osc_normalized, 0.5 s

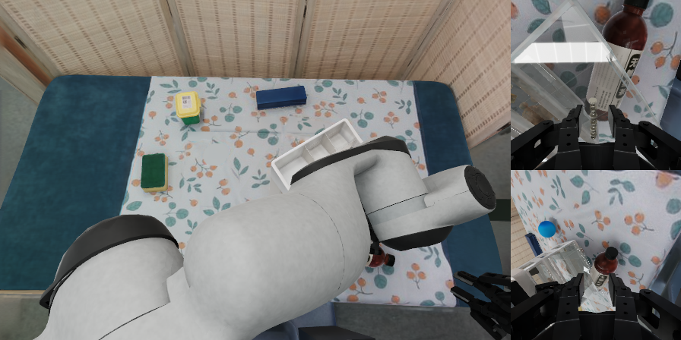R 178 -463 172, 58 47 -66, -76 4 -64, 30. L 314 -271 119, 3 30 -95, -99 11 1, 31. Camera 166 -37 845, 40 -1 -91, -4 -100 -1

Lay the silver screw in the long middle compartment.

[0.000, 0.000, 0.000, 0.000, 0.000, 0.000, 0.29, 0.007, 0.033, -0.052, 0.000, 0.000, 0.000, 0.27]
